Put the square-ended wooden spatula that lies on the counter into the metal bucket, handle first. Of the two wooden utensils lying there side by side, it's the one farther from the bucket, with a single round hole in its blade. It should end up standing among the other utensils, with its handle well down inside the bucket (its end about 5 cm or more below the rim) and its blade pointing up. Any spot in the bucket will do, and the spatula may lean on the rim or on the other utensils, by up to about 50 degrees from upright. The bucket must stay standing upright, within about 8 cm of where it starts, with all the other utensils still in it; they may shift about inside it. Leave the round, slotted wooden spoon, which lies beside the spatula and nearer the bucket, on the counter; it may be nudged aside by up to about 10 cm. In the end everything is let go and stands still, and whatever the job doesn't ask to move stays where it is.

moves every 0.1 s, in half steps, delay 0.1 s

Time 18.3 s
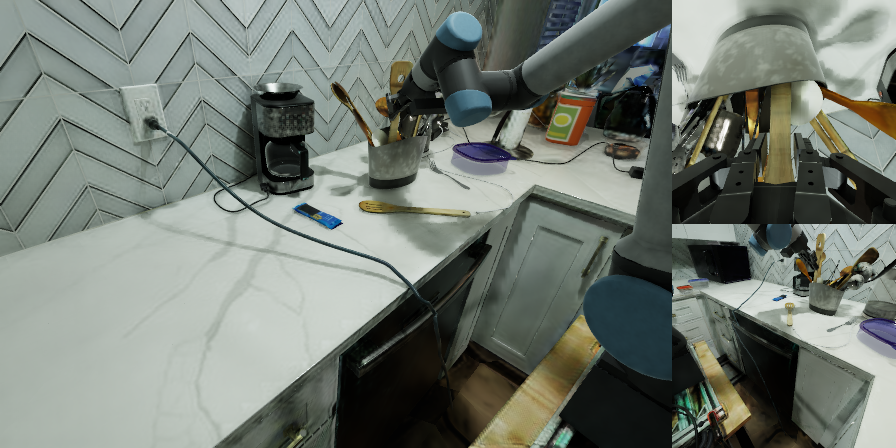C533 R544556483480570568404500472024

R498524500
R498522500
R498522500
R498520500
R498518500
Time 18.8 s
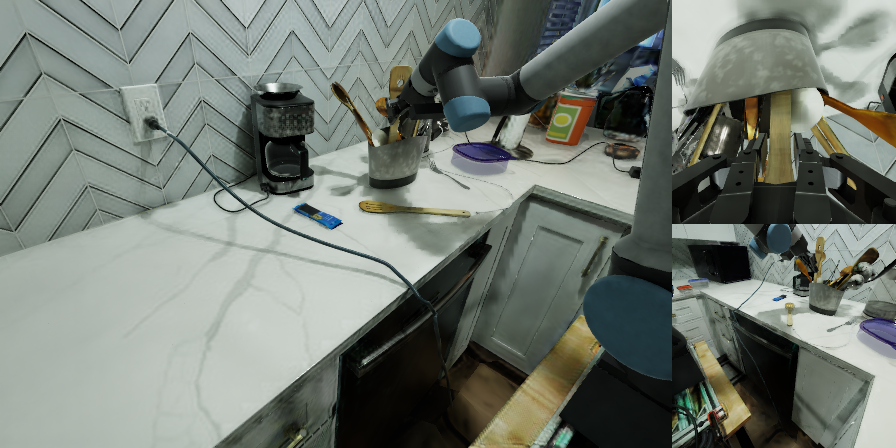C533 R544559483480570568404500472024

R498518500
R498516500
R498516500
R498516500
R498516500
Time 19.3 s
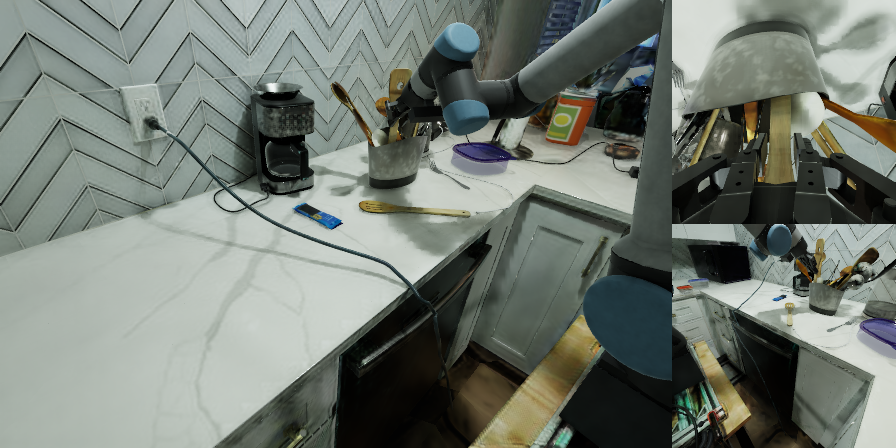C533 R544560483480570568404500472024

R498516500
R498516500
R498516500
R498514500
R500514500
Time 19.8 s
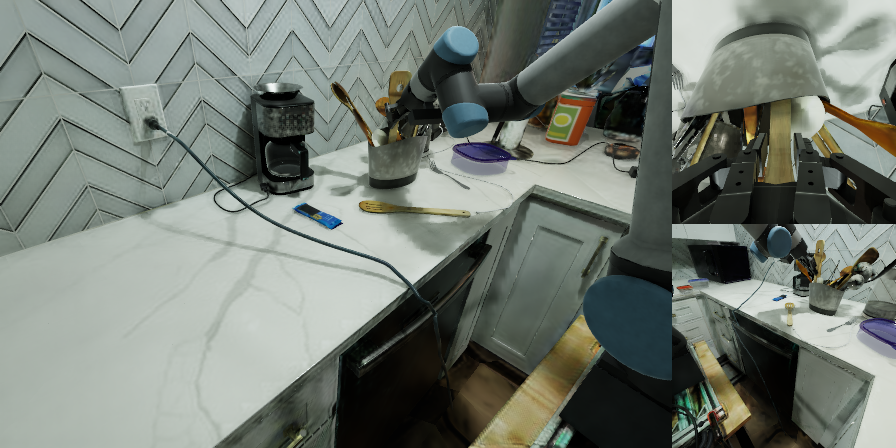C533 R544562483480570568404500472024

R500512500
R500510500
R498510500
R498508500
R498508500
